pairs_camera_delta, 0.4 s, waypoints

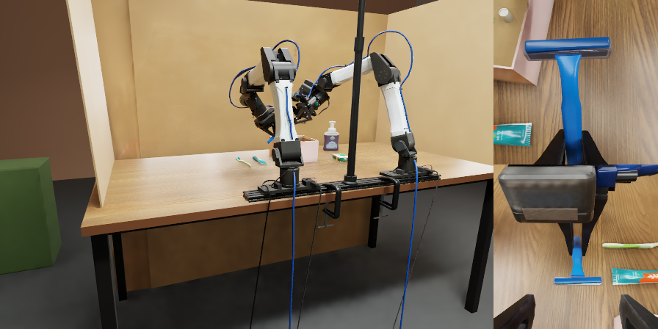R 197 -189 1374, -74 64 -20, -39 -18 90, 61. L 119 -127 1355, 54 75 37, 35 20 -91, 11. Camera 337, 0 -97 -23

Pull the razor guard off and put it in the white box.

R: position x=+1 y=+2 z=+0 rotation rx=-0.1 ry=+0.0 rz=-0.2 grip=+1 | L: position x=+0 y=+0 z=+0 rotation rx=+0.0 ry=+0.1 rz=+0.0 grip=-11
